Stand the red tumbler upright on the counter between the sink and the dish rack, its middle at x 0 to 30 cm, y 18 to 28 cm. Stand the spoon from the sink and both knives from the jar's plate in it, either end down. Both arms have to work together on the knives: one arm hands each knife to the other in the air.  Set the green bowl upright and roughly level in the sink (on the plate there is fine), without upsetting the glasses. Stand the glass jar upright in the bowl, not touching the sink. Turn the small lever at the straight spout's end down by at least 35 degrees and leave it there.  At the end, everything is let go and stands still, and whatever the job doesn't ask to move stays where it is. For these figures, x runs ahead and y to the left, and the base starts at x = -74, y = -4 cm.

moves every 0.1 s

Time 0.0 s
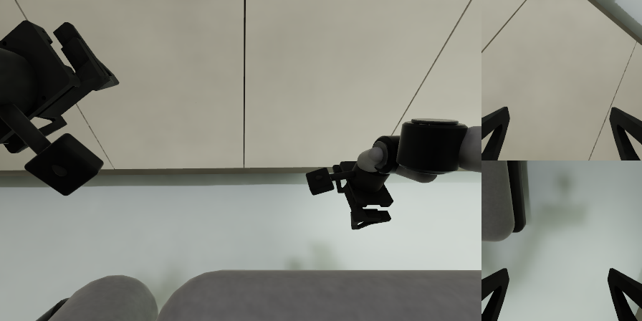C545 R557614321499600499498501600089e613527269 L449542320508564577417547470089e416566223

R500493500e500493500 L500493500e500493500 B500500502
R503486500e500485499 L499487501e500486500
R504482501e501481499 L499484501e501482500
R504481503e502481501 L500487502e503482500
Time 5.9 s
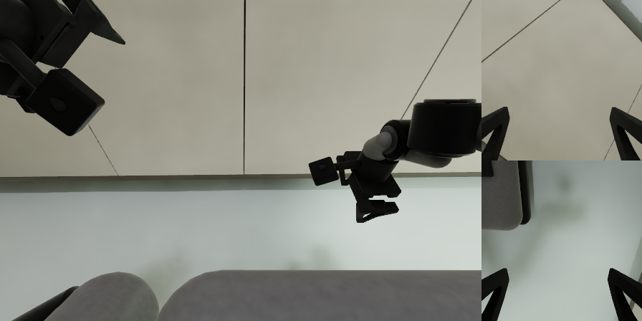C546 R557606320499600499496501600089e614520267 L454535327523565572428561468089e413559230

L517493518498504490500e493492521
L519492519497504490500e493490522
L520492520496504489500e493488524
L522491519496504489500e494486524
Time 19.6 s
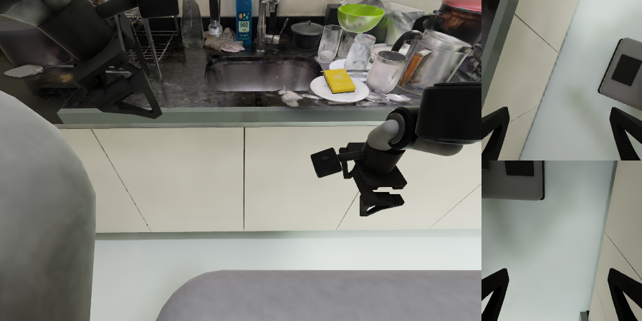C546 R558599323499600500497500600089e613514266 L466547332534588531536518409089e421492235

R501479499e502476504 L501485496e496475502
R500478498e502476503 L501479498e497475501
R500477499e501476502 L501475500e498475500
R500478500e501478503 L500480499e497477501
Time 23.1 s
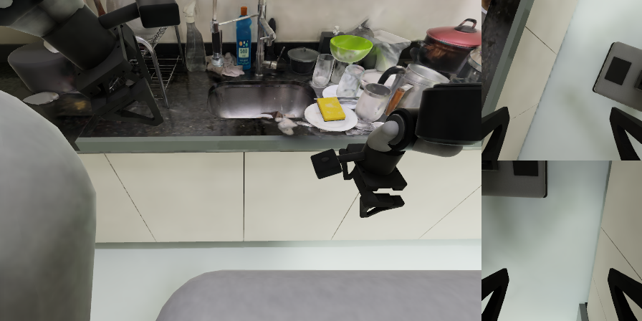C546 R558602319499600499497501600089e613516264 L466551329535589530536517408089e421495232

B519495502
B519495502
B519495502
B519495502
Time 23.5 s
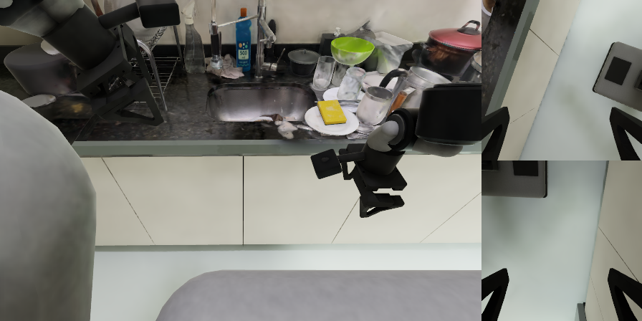C547 R555605322499600499496501600089e610519267 L464554331535589530537517409089e419498234

B519495502
B519495501
B519495501
B519495502
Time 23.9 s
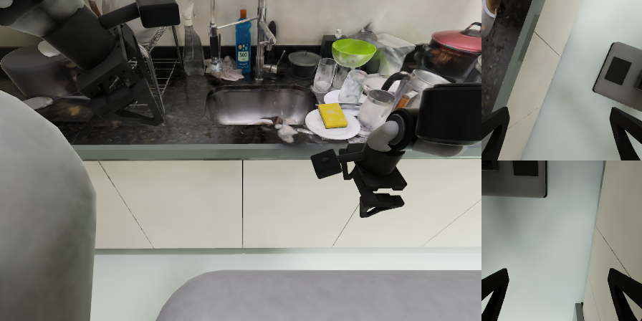C546 R558601320499600499498501600089e612515264 L467550330535589530535517408089e420494234

B519494502
B519494502
B519494502
B519495502
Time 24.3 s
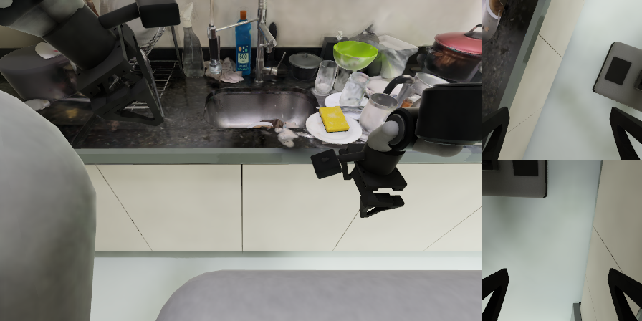C547 R554602319499600499497501600089e609516263 L463551328535589530536517408089e417495232

B519495502
B519495502
B519495502
B518495502
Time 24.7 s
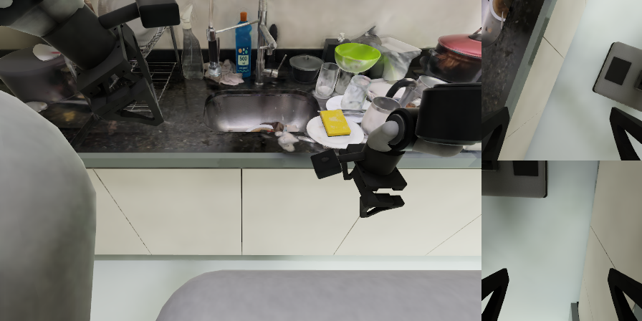C547 R559603322499600499495501600089e615517268 L467552330534589531538517409089e424496232

B518495502
B518495502
B519495502
B519495502
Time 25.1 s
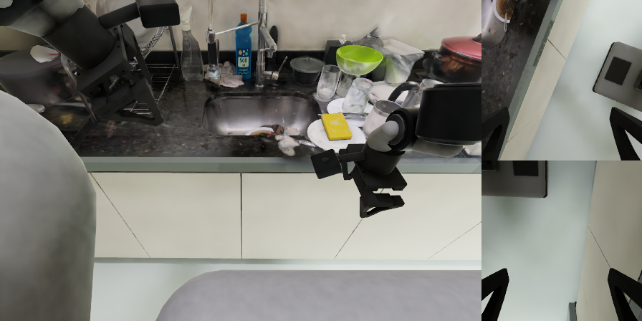C546 R560601322499600499496501600089e615515267 L468550331535589530537517409089e424494234

B519494502
B519494502
B519494502
B519495502
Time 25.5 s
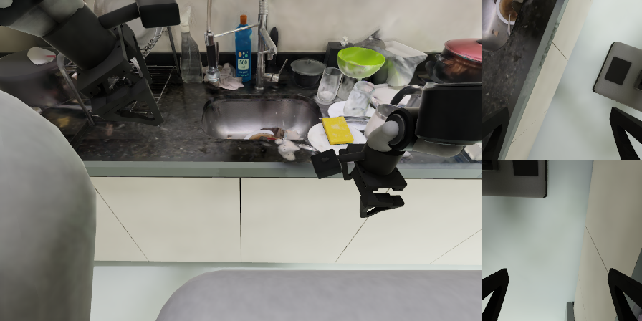C546 R558600320499600499496501600089e614515265 L467550329535589530537517409089e422493232

B519495502
B519495501
B519495501
B519495502
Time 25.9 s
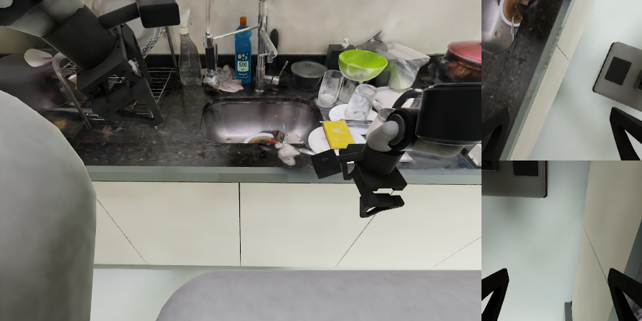C546 R557596321499600499498501600089e611510264 L466546331535589530535517408089e419489236

B519495502
B519495502
B519494502
B518494502
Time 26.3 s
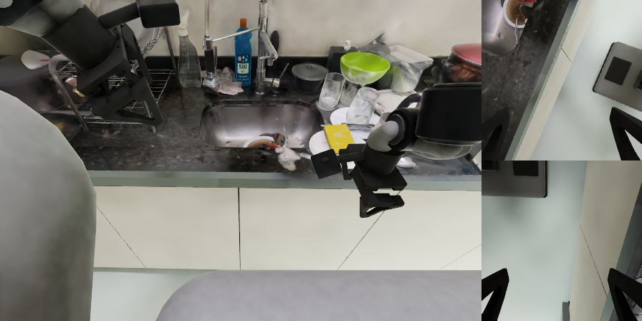C546 R556603320499600499497501600089e611517265 L465552329535589530536517408089e419496232

B518494502
B518495502
B519495502
B519495502
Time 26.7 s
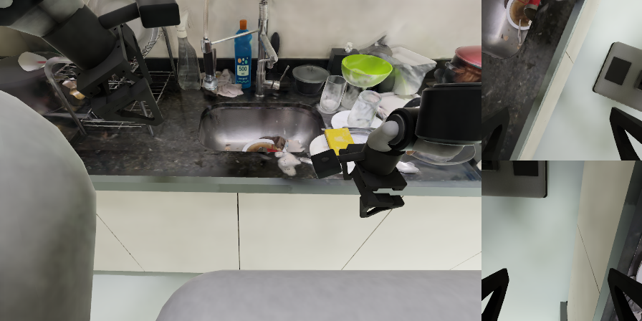C546 R558602319499600499496501600089e613516265 L466551328534589530537517409089e422495231

B519495502
B519495501
B519495502
B519495502
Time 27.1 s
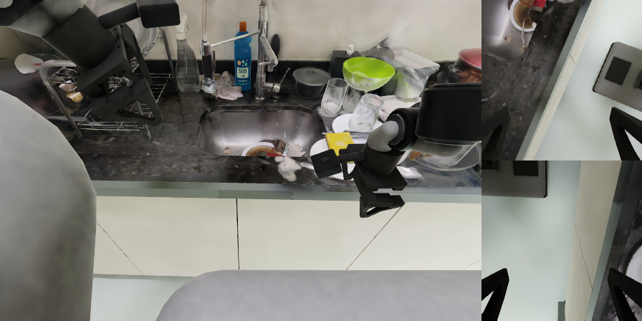C546 R558602321499600499497501600089e613516266 L467551331535589530536517408089e421495234

B519494502
B519494502
B519494502
B519495502
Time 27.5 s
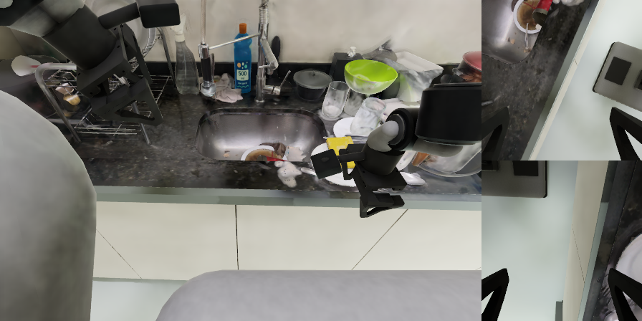C546 R559600323499600499496501600089e615514268 L468550331535589530537517409089e423493234

B519495502
B519495501
B519495501
B518495502
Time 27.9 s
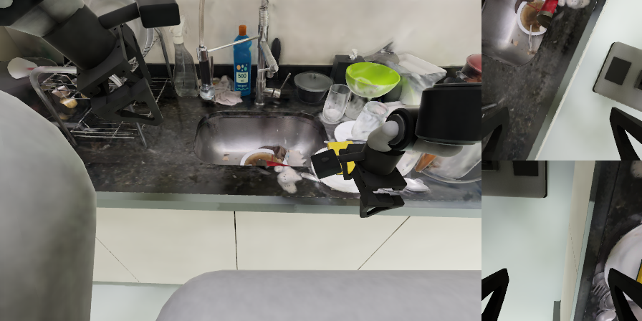C547 R560601320499600499497501600089e615515265 L469550330535589530536517408089e423494234

B518495502
B518495502
B519495502
B519494502
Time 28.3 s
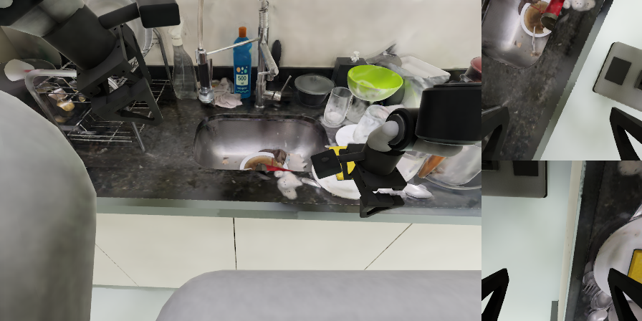C546 R558600321499600499497501600089e613514265 L467549330535589530536517408089e421493233

B519494502
B519494502
B519495502
B519495502
